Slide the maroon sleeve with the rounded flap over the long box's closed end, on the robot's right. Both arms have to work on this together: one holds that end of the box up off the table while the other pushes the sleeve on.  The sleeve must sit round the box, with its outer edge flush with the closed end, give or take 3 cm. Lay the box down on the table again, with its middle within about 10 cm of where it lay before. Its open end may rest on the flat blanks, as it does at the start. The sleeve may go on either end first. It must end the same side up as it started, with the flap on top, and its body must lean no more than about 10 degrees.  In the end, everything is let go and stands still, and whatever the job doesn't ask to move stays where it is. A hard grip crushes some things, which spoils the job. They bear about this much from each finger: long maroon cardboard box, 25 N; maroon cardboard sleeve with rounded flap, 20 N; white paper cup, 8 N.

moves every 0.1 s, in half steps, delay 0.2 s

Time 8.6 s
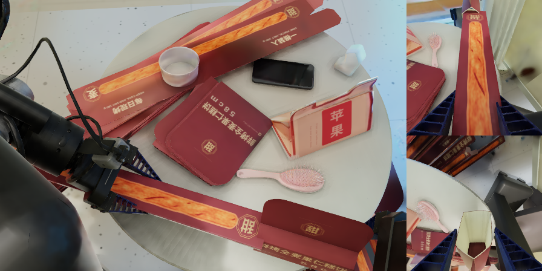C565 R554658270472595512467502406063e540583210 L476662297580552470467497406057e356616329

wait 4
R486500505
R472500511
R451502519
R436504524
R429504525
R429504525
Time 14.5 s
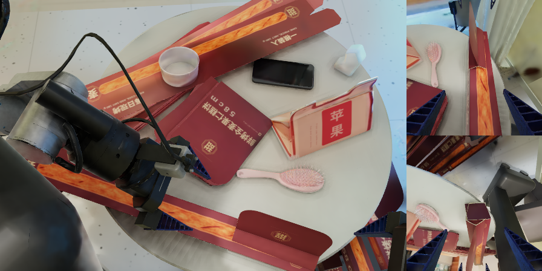C565 R558663268462591516467503406095e541587216 L496659294574561472467497406095e383628326

hold
hold
hold
hold
hold
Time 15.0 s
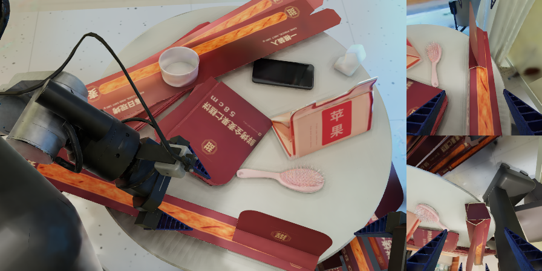C565 R558662268462591516467503406095e541587216 L496659294574561473467498406095e383628326

hold
hold
hold
hold
hold
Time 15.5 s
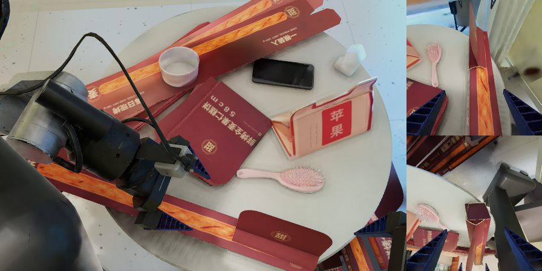C565 R558662268462591516467503406095e541587216 L496659294574561473467498406095e383628326

done
